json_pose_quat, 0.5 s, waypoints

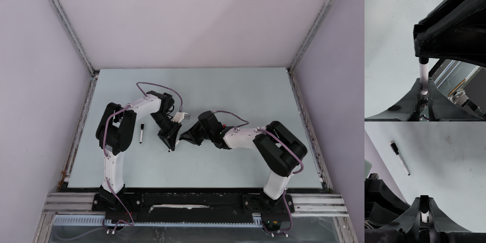R 284 30 75, 45 60 -66, -42 -50 -75, 12. L 229 81 75, -42 -48 -77, -47 -61 64, 8. Camera -178 5 974, 51 3 -86, 1 -100 -3
{"right": {"position": [0.284, 0.030, 0.075], "rotation": [0.396, -0.858, 0.302, -0.124], "gripper": 0.012}, "left": {"position": [0.229, 0.081, 0.075], "rotation": [0.315, 0.889, -0.309, -0.125], "gripper": 0.008}}

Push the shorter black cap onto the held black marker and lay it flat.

{"right": {"position": [0.284, 0.030, 0.076], "rotation": [0.398, -0.859, 0.300, -0.117], "gripper": 0.032}, "left": {"position": [0.232, 0.079, 0.074], "rotation": [0.318, 0.888, -0.310, -0.120], "gripper": 0.000}}
